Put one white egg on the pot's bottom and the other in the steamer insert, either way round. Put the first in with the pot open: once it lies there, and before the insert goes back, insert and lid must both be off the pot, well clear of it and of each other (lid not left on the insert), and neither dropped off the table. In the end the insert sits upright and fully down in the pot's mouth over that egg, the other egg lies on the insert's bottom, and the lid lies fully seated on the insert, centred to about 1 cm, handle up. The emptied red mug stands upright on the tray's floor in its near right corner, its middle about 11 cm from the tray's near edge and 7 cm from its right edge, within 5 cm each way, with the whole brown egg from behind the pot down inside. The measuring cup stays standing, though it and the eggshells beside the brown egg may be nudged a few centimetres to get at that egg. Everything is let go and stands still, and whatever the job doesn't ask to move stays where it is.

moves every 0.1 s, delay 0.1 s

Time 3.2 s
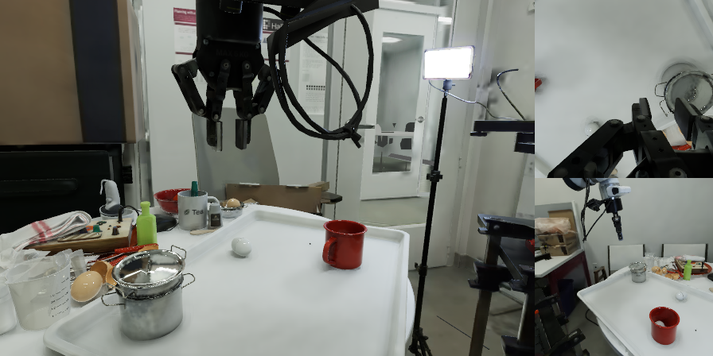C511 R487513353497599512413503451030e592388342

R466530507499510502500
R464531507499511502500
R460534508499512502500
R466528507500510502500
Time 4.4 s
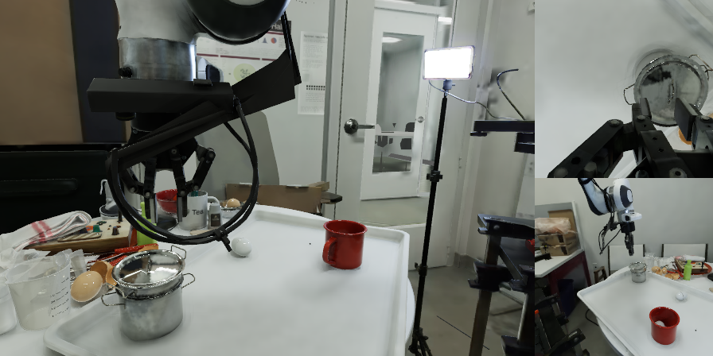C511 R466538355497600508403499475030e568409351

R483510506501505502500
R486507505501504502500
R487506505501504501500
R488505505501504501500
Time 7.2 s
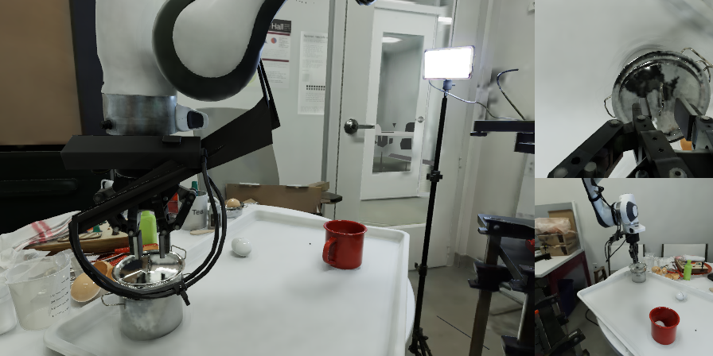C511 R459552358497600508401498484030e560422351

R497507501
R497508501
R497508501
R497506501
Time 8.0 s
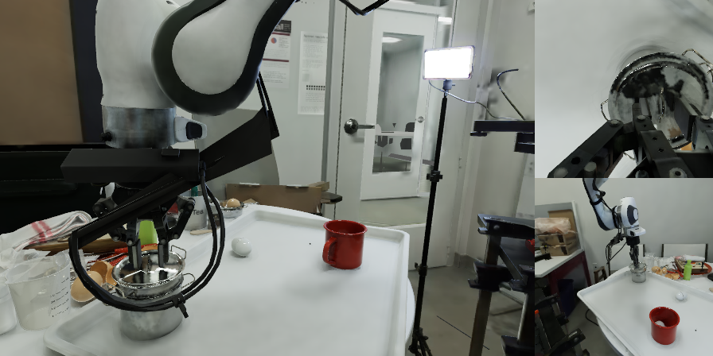C511 R459556358496600508401498483030e558424351

hold
hold
hold
hold
R501500500500500500470
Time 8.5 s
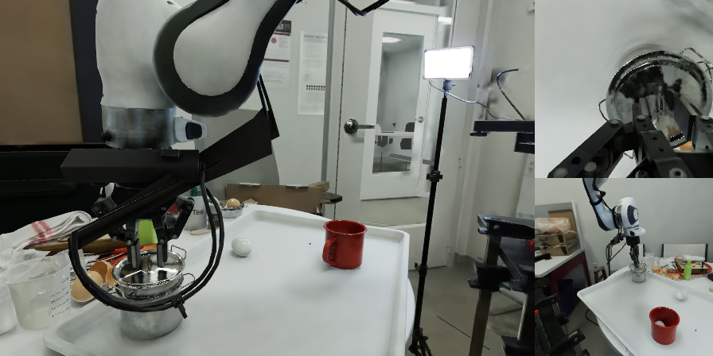C511 R458556358496600508401497483030e558424351

R501500500500500500470
R501500500500500500474
R501500500500500500483
R501500500500500500493
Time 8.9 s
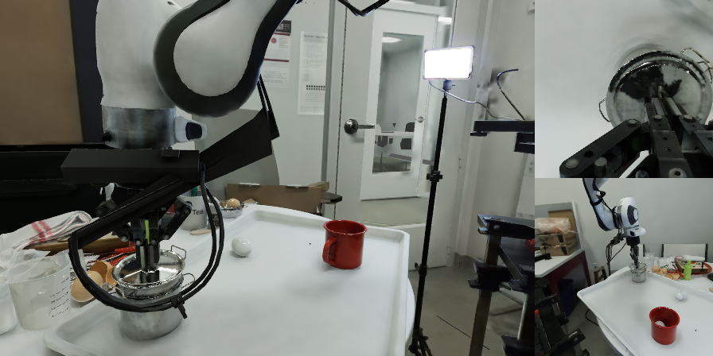C511 R458556359496600508401497483005e558424351

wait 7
R501492499
R502484498
R503472498
R504461497500499499498
R509460498500497499498
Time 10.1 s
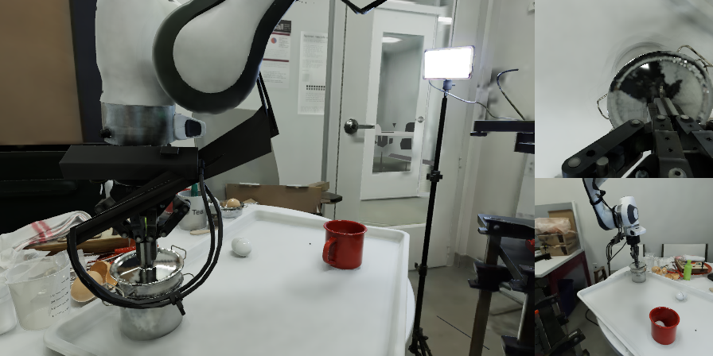C511 R457554359495599509402496483003e559423351

R515463499499495497498
R528472507498491496498
R539481515497487496498
R547487522496484495498
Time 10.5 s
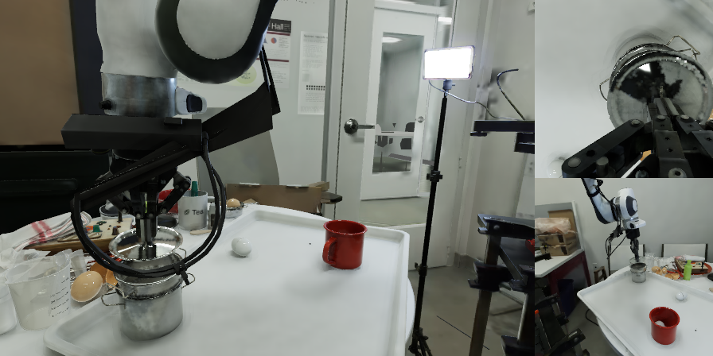C511 R459546360494599510402496479003e562417351

R550490525496483496497
R549491524496482497497
R548492522496481498498
R548493520496481498498
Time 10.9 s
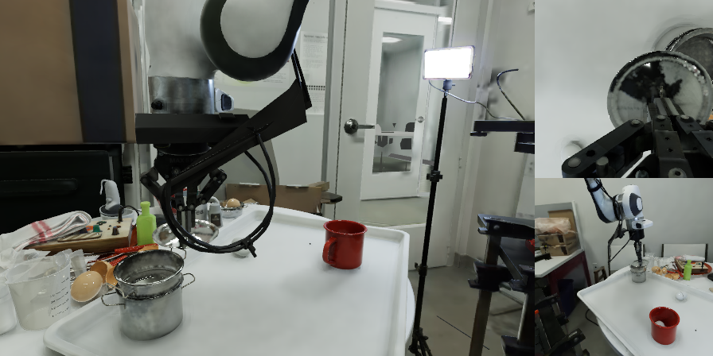C511 R471546370497600508406500466003e568412356

R546494519496481498497
R542502517496480498497
R538510516497479498498
R530512512497482499498
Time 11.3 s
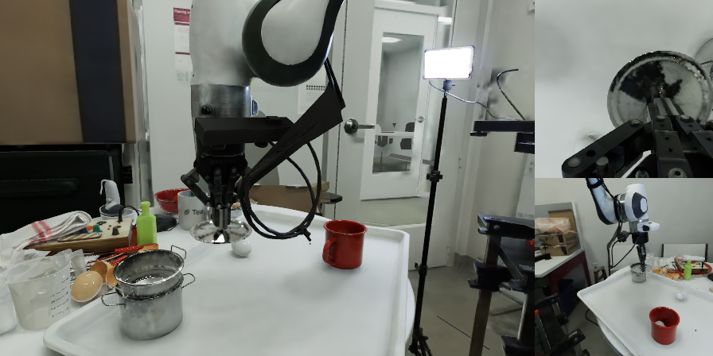C511 R483548377498600505413501451003e574408361

R523521509497482499498
R517529507497482499498
R513536507497481499498
R510542507497482500498
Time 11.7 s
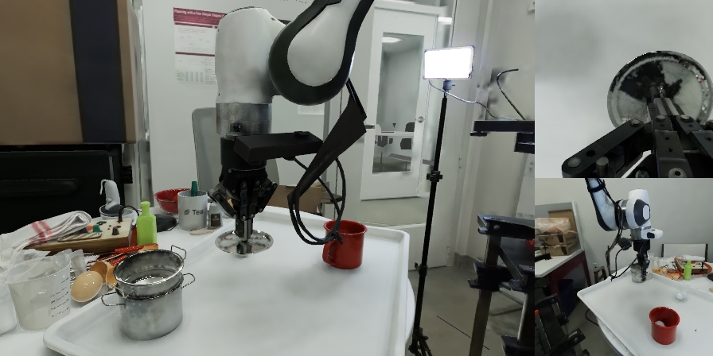C511 R492555380500600503422502438003e575410365

R507543508497484500498
R504538509497486500498
R499526508498490500497
R494520508499493501498
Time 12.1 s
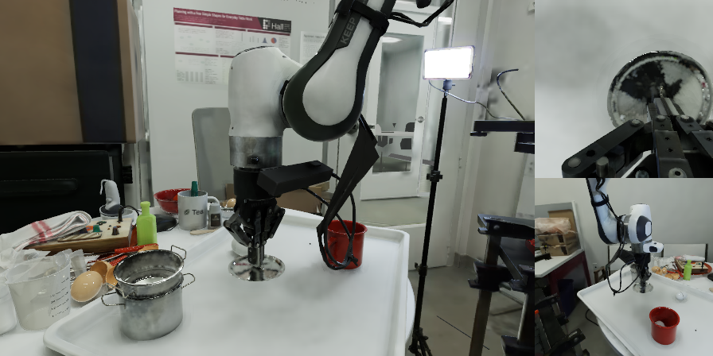C511 R497567381501600501430501428003e573416370

R492516507500494501498
R492515506500495501497
R493514506500495501498
R492513506500496500498
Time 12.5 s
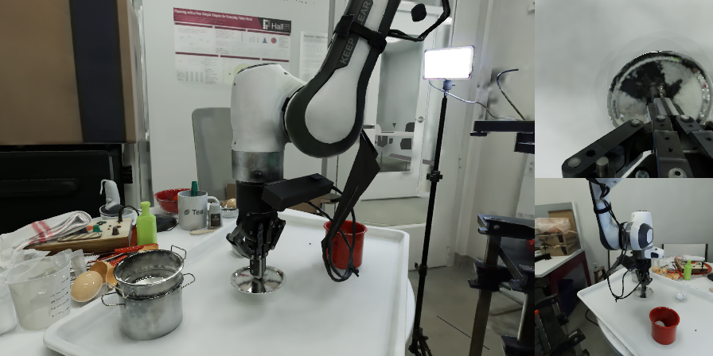C511 R497573382501600500433501426003e571420371

R492509506500496500498
R491509505500496500498
R492508505500496501498
R492509505500497501498
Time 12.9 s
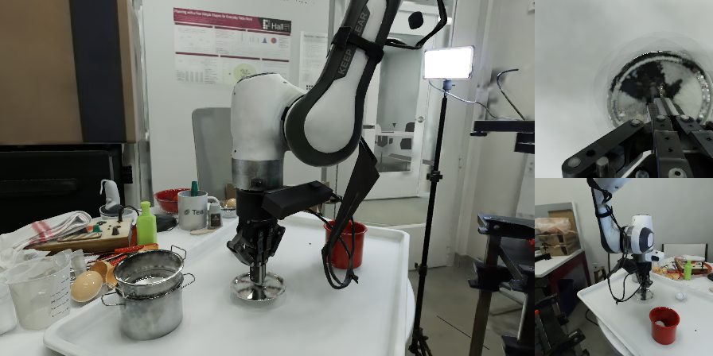C511 R497576382501600500433500426003e570423372

R493509505500497501498
R493507505501497500498
R492504505501497500498
R492502505501497501498
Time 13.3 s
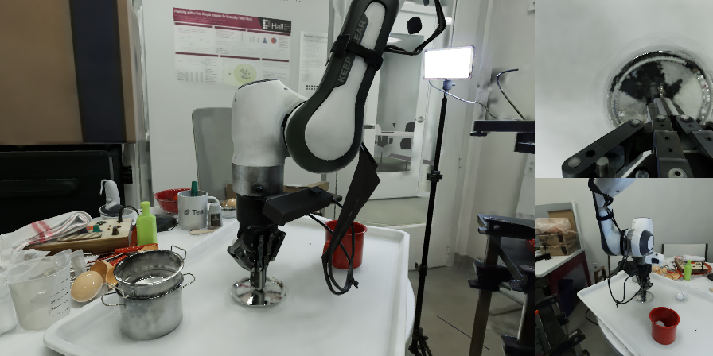C511 R497578382501600500433500425003e569424373

R492500505500497501498
R493500505
R493500505
R494500504
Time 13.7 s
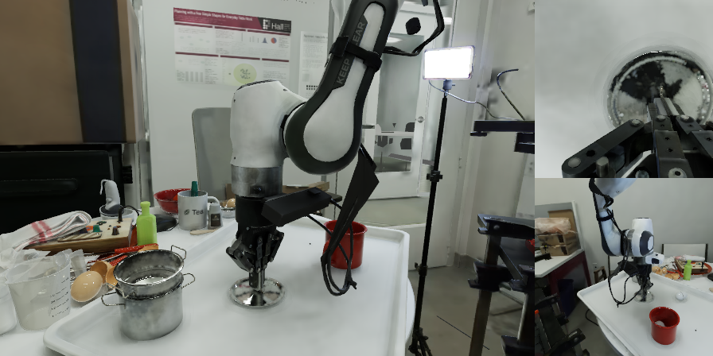C511 R496578382500600500434500425003e569425372

R496501503
hold
hold
hold
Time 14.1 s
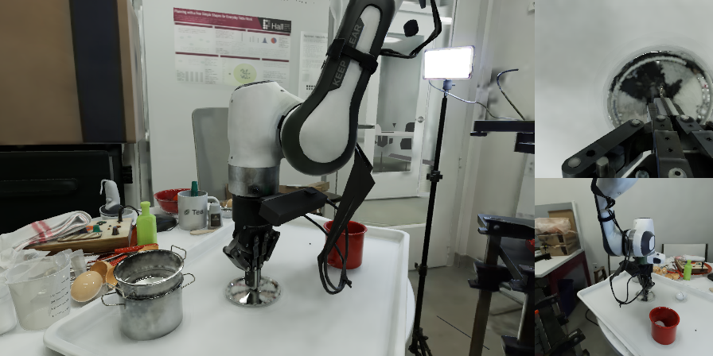C511 R495578383500600500436500423003e568425373

R502499499
R502498499
R502498499
R502498498
R501498498
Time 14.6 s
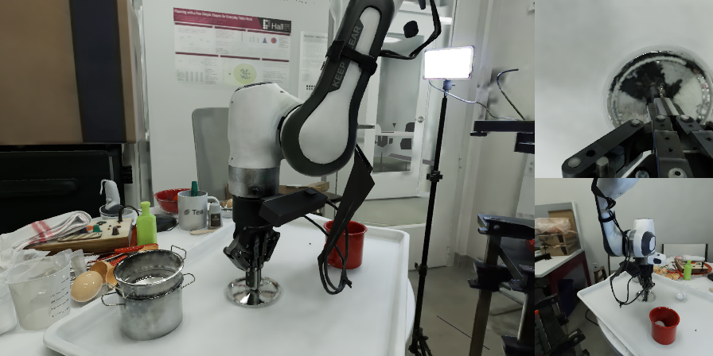C511 R495579384500600500436500423003e568426373

R500498498
R500498498
R500498499
hold
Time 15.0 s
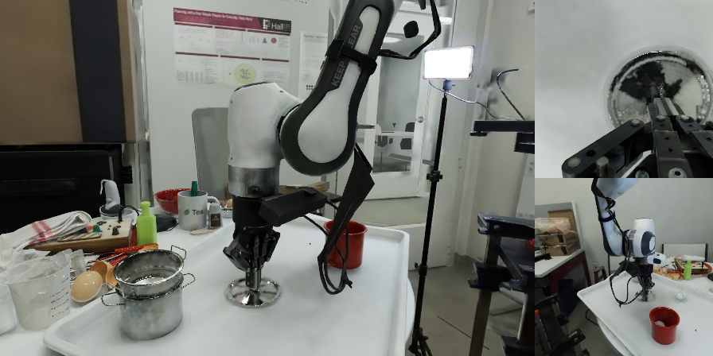C511 R495579383500600500435500424003e568426373

hold
R501498501501500500528
R501498500501500500528
R501498500501500500527
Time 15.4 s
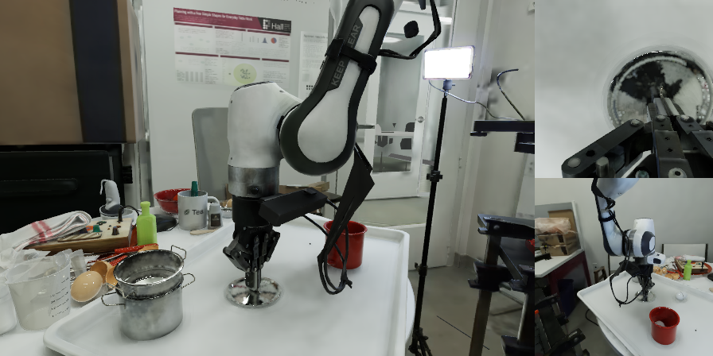C511 R495579383500600499435500424005e569426373

R501498500501500500522
R501499500501500500513
hold
hold
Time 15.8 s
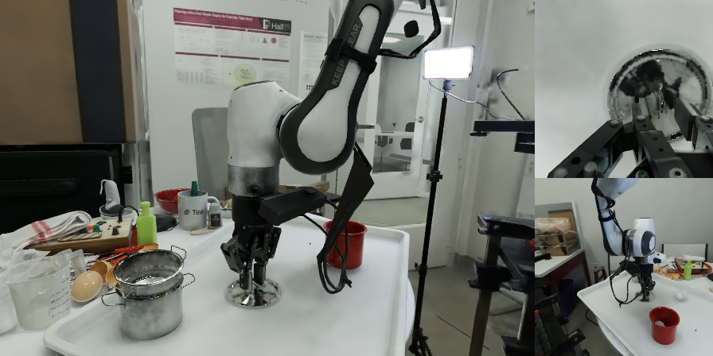C511 R495578383500600500435500424030e569426373

hold
hold
hold
hold
hold
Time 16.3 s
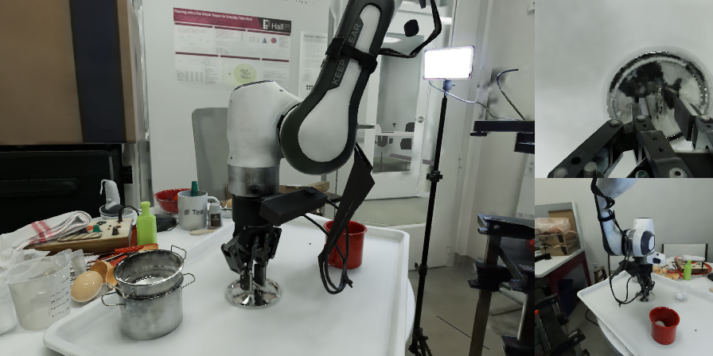C511 R495578383500600500436500423030e568425373

hold
R500492501
R499483500
R494469497500502500500
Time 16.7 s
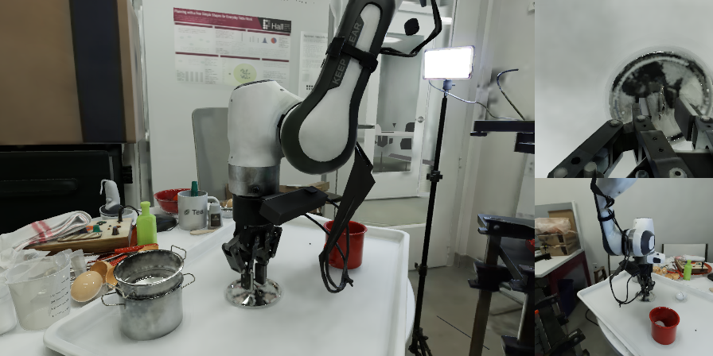C511 R495578383500600500436501423030e569424372

R490458493501504499500
R481447484502508497506
R473441477503511496506
R465438471504513496505
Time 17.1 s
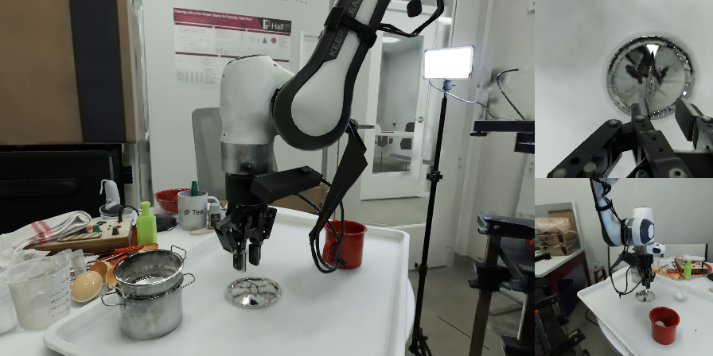C511 R491567383500600503433503426034e570418368

R459439469505514496500
R457453471505513496500
R457467473504512496500
R458481476503511496500
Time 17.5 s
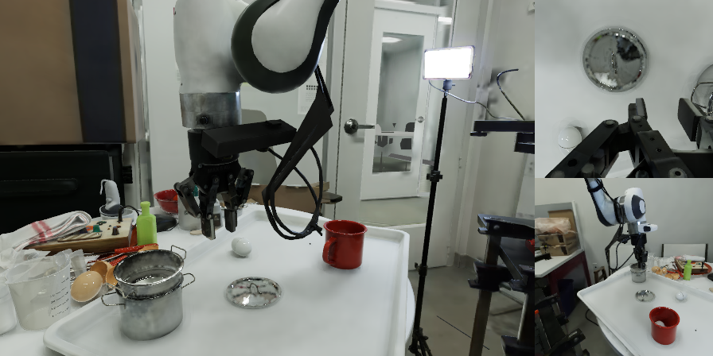C511 R480548374504599510425510435036e570411358

R469494486501509497500
R466503486501508498500
R461510485501509497500
R455512481501510497500
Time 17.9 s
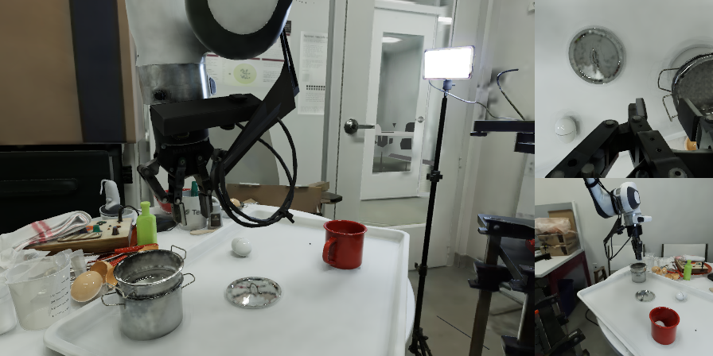C511 R472542368507599514420514441036e567412352

R461513483500508497500
R458515481500508498500
R459516482501508497500
R459516483501508497500
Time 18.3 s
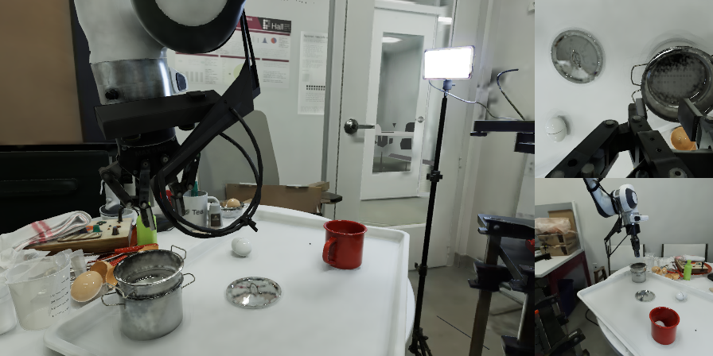C511 R463541362510598516417517448036e561418348

R466516486500507498500
R470519488499507498500
R475521492499506498500
R477522494499506498500
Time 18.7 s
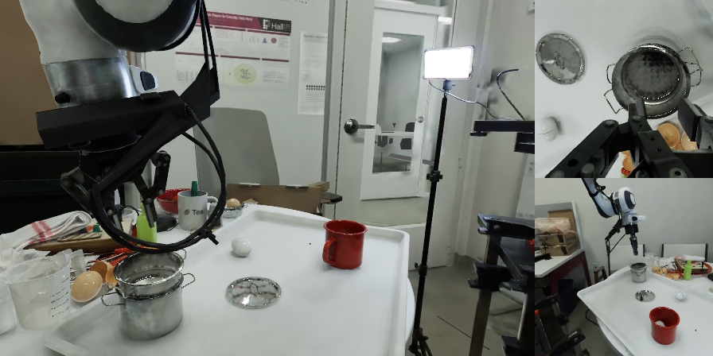C511 R455542357512598519414519453036e555426344

R480521494499505498500
R482520494499505498500
R486518495498504498500
R488518496498504499500
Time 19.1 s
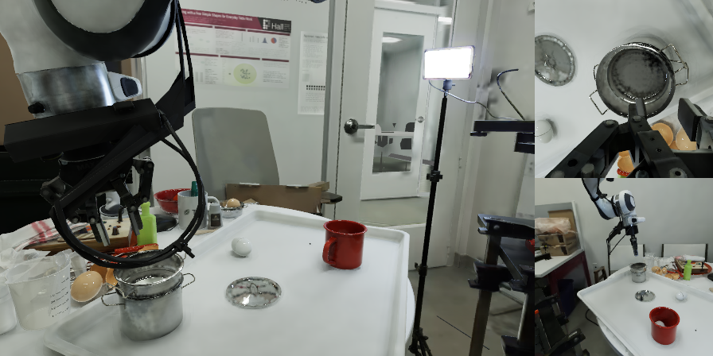C511 R450545355513597520413521456036e552433342

R490519497498504499500
R491519497498504498500
R492519496498503498500
R493518497498503498500
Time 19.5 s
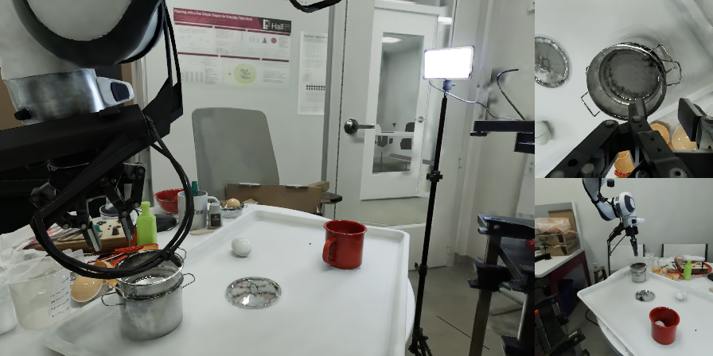C511 R448546354514597520412521458036e551437341

R495516498498502499500
R497515499498502499500
R498513500497502499500
R499512500497502499500
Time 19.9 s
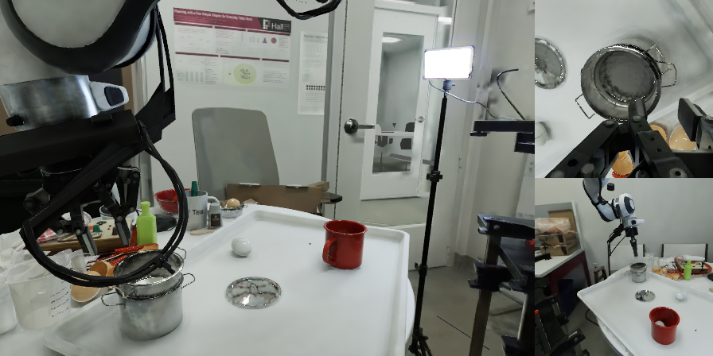C511 R447547354514597521412522458036e550440340

R499512500497502499500
R498511500498502499500
R498508500
R498504500
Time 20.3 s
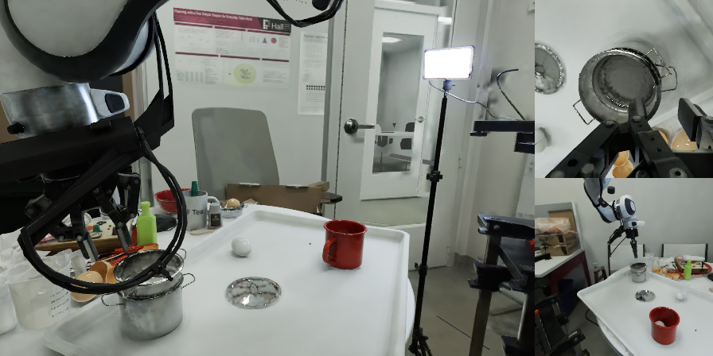C511 R447550354515597519411522459036e549442340

hold
R499497500
R500496499
R501497499
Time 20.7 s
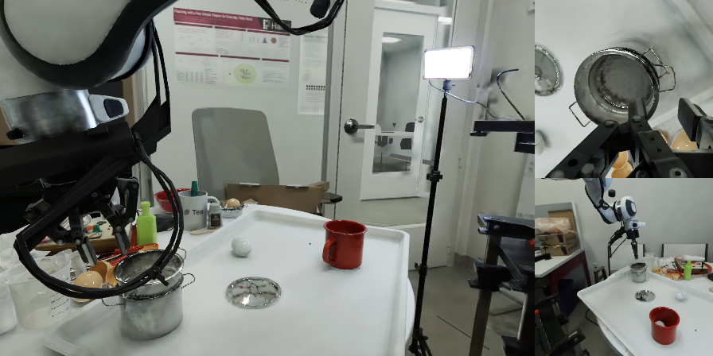C511 R446551354515597518411522460036e549444340

R502499498
R502499498
R502499499
R502499499
R502499500
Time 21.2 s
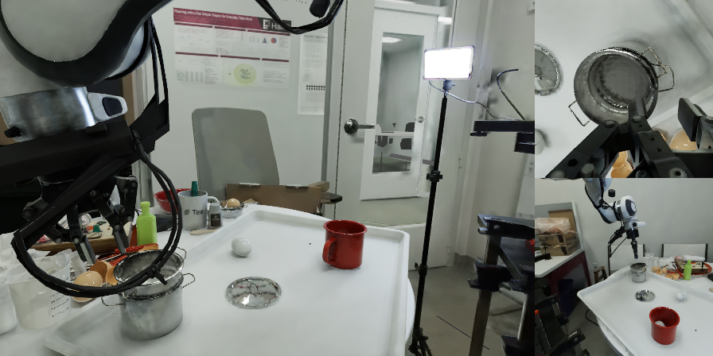C511 R446551354515597518411522460036e549444340

R502499500
R503506501
R504512503
R504517504
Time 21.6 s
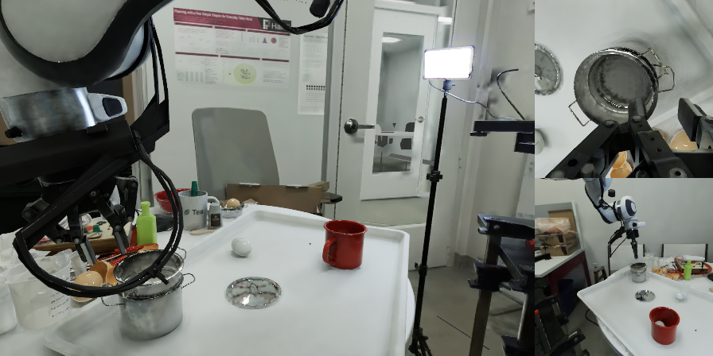C511 R446551354516597518411522460036e549444340

R503520505
R501520506
R499519507
R497517507
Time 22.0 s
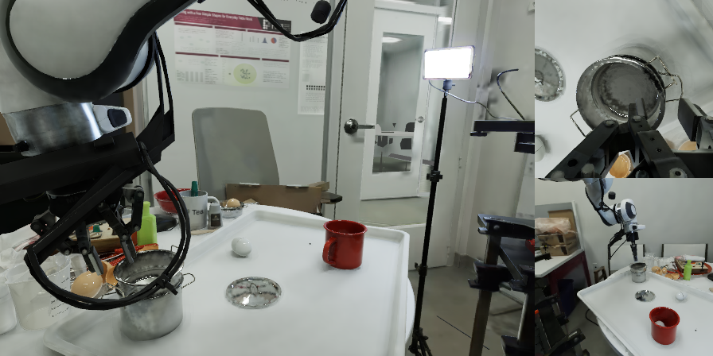C511 R449555354518597518412524460036e548445340

R496515507
R496514507
R496514507
R496512506
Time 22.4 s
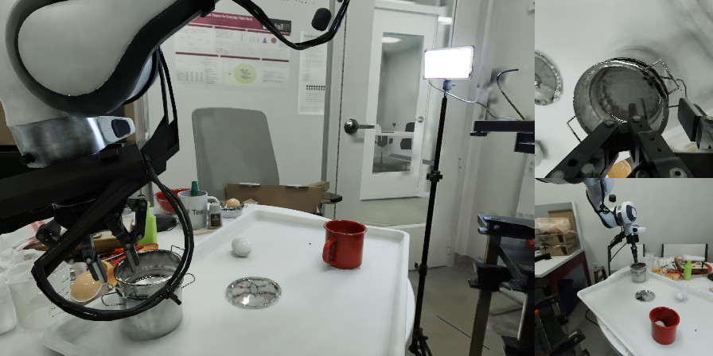C511 R449558354518597518412524460036e548446340

R495510506
R495507506
R495506506
R494505506
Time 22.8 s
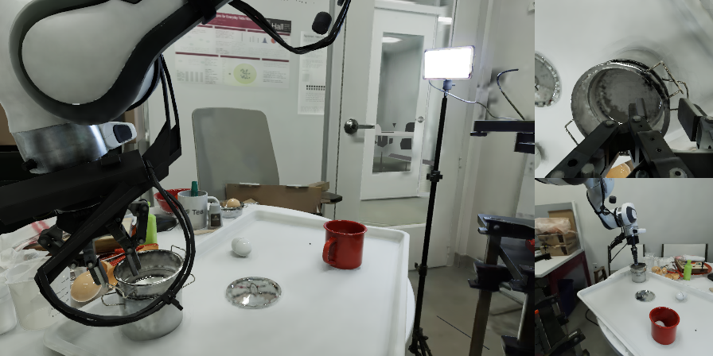C511 R450559354518597518412524460036e548447340

R494505506
R496505505
R497504503
R498502502
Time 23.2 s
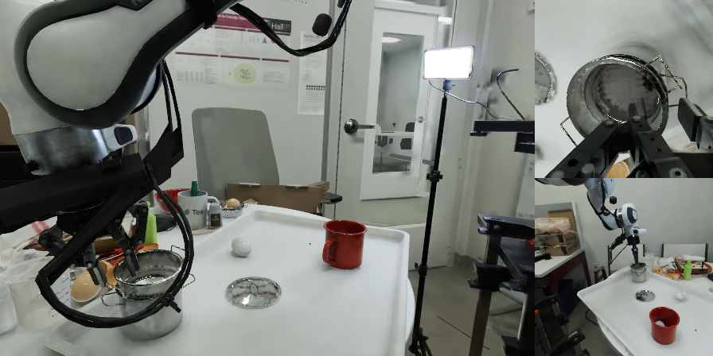C511 R449560355516597518411522460036e548448341

R499500501
hold
hold
hold
R500499500500499500464
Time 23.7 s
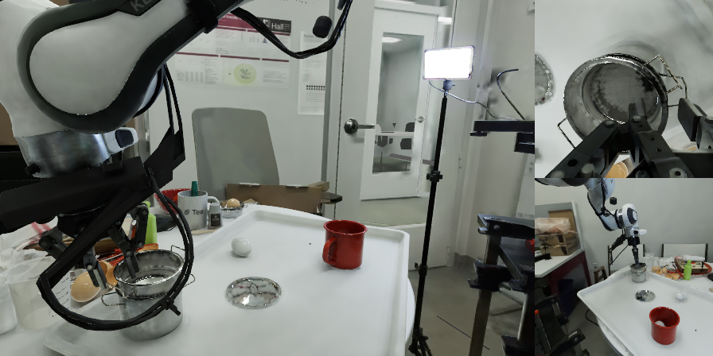C511 R448561356516597518411522460036e548448341

R500499500500500500464
R500499500500500500467
R500499500500500500477
R500499500500500500487
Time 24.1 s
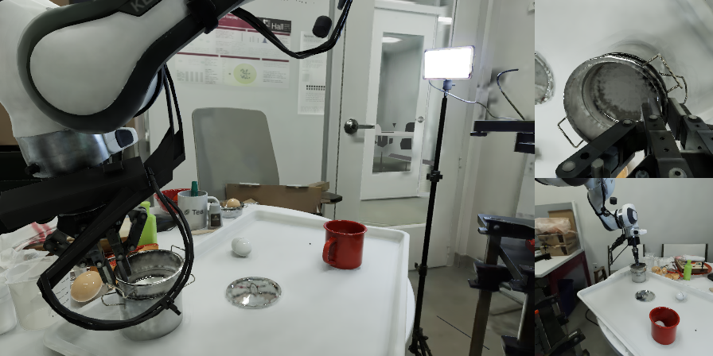C511 R448561356515597518411522459011e548448341

R500499499500500500491
R500499499500500500492
R500499499500500500492
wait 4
R502491498
R505483497
R507469496
R510458494
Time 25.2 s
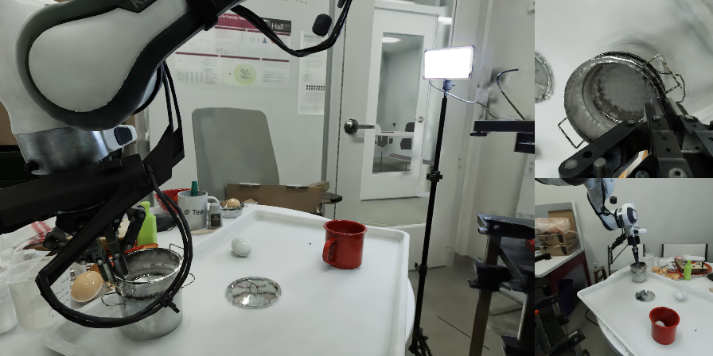C511 R448559356515597518411521459009e548446341

R521460489499500499492
R532466485498501497492
R546479479497501497492
R554489476497502497492
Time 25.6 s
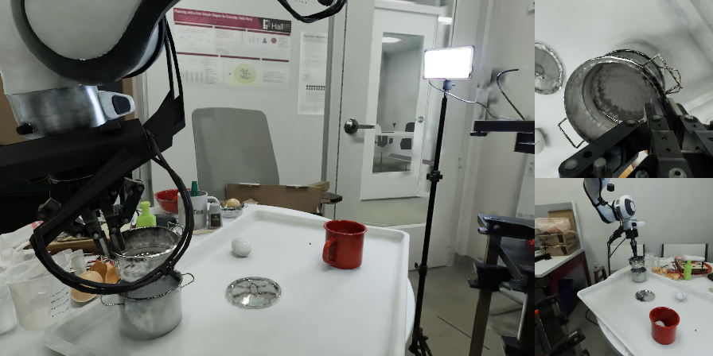C511 R449549353514597519412521457009e550437340

R558495475497503497492
R560498474497503497492
R560498474496504498492
R560499474496504499492
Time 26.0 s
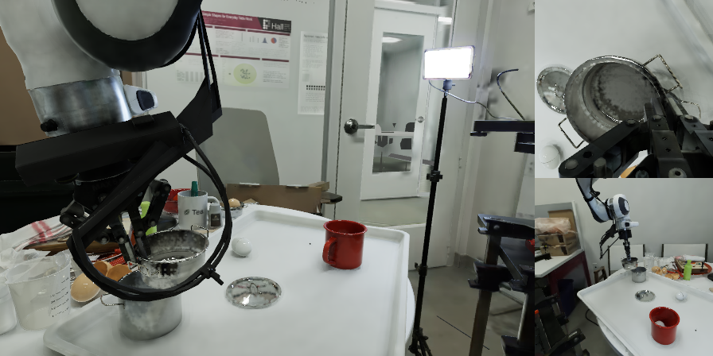C511 R461549346517597517413523456009e555426340

R548497481497504499492
R544505484497504499492
R541513484496504499492
R539519483496505499492
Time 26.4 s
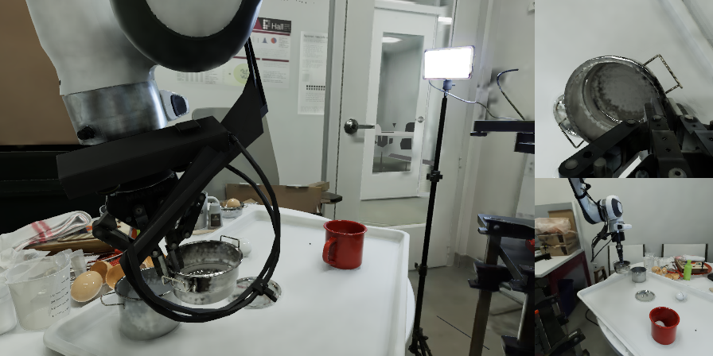C511 R473551341518597515414523455009e559418340

R536528484496505499492
R531531486496505499492
R525530489497505499492
R517524494498505500492
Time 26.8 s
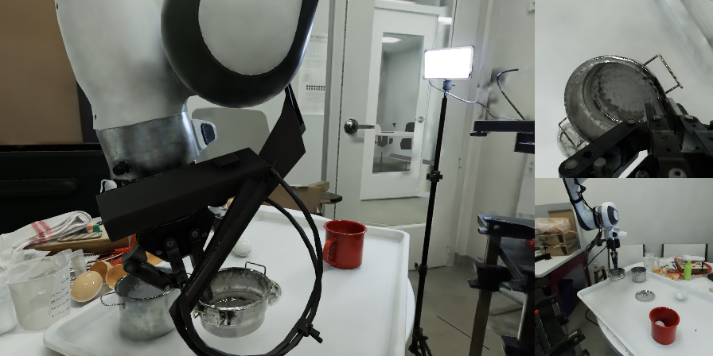C511 R483559336519597512414523454009e559417340

R510523497498505500492
R505522500499504500492
R503521501499504500492
R502520501500504500492
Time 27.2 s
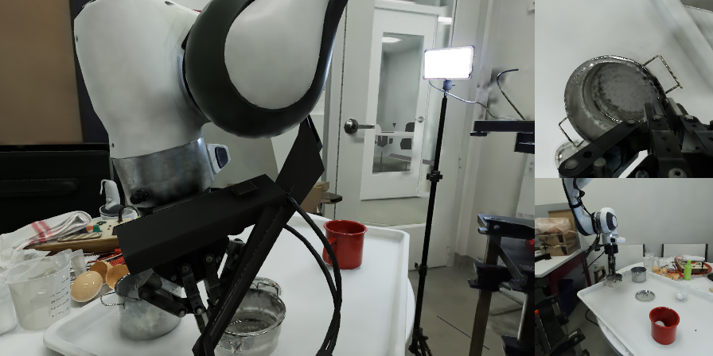C511 R486565334520597510414523454009e558419340

R501518502500504501492
R499514502500504501492
R498513503501504501492
R498512503501504500492
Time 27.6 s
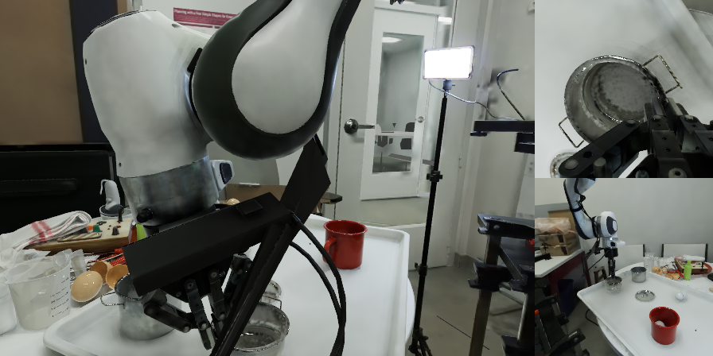C511 R487569334520597509414522454009e557421341

R497513503501504500492
R497514503501503501492
R496512504501503501492
R496509504502503501492
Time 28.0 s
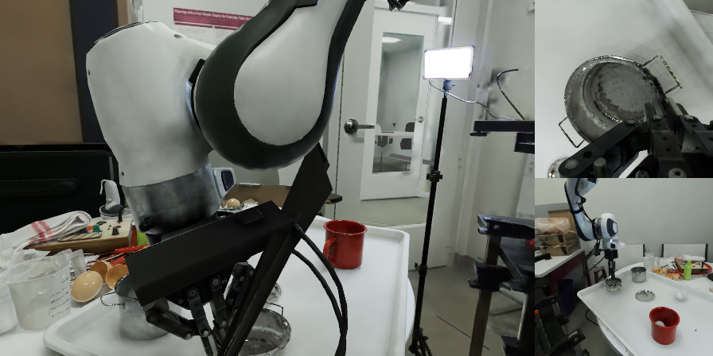C511 R488571334520598509414522455009e556423341

R496507504502503500492
R495505504502503501492
R495504504502503501492
R496504504502503500492
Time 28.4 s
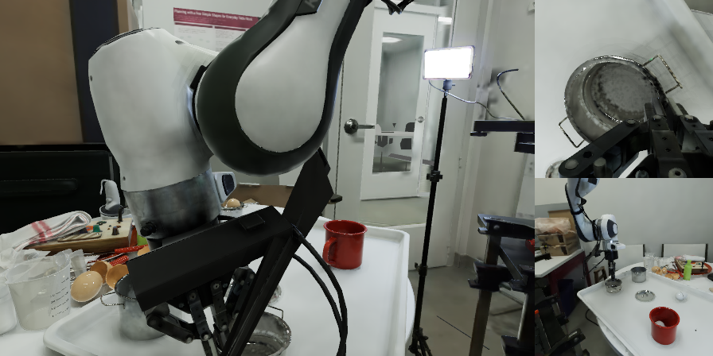C511 R488572334520598509413522455009e556423341

R496504503502503500492
R498504502
R499503501
hold
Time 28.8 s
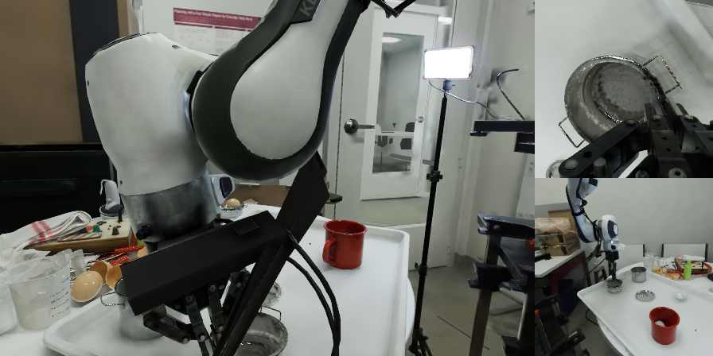C511 R487573335520598510412522457009e555424340

hold
hold
R501500500500500500522
R501500500500500500522
